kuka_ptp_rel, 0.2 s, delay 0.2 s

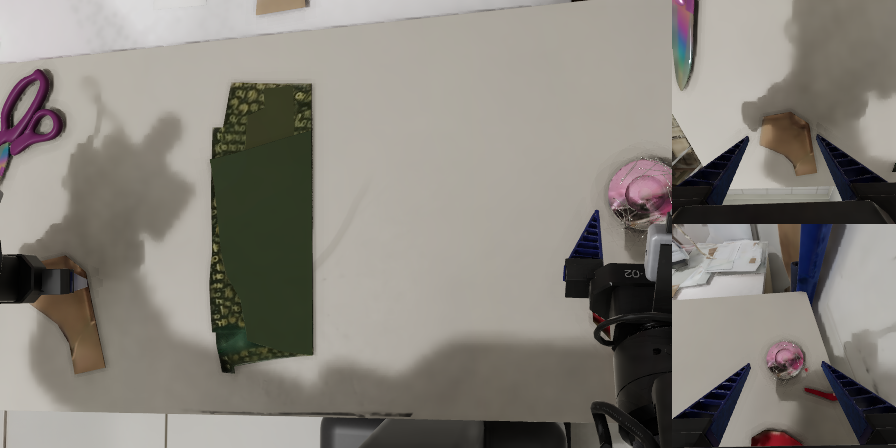R joints 23 -22 -10 -144 -23 61 -82, 334 -319 63, 79 -1 -62, -2 -100 -1, 103. L joints -55 98 -75 -115 88 58 54, 261 386 25, 0 0 -100, 3 -100 0, 102. Camera 296 -211 839, 4 26 -96, 1 -97 -26

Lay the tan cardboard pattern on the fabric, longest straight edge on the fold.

L: PTP_REL {A1 0.00, A2 0.10, A3 0.02, A4 0.03, A5 0.13, A6 0.01, A7 0.20}
L: GRIP(102.6)
